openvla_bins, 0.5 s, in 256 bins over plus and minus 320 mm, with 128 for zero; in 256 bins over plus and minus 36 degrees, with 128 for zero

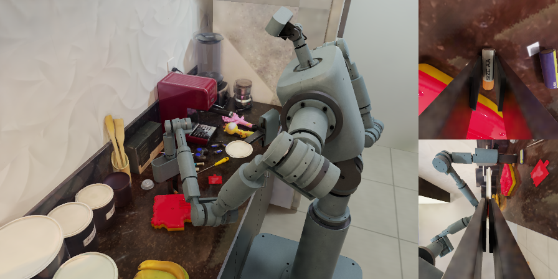R 167 8 1384, -73 45 -52, 5 79 61, 2. L -149 208 1351, 0 83 56, 76 -36 54, 15. Camera 948, 0 -83 -56

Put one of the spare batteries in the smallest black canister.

128 128 128 128 128 128 0 128 124 125 128 128 128 0
